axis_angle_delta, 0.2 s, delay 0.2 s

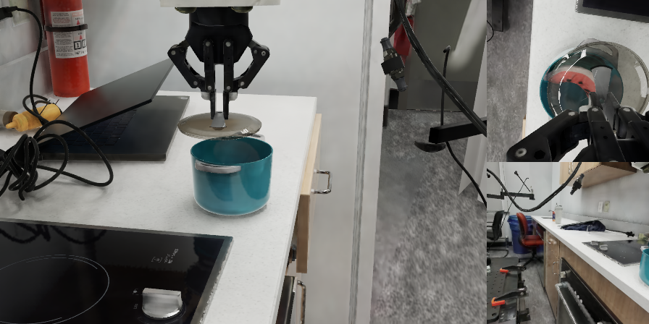R 569 -295 138, 0 0 -100, 99 14 0, 12. Camera 410 476 374, 15 -92 -37, -99 -16 0

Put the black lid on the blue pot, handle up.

position: -0.2 0.0 -3.6; rotation: 0.24 0.86 -0.45 0.2; gripper: 0.0
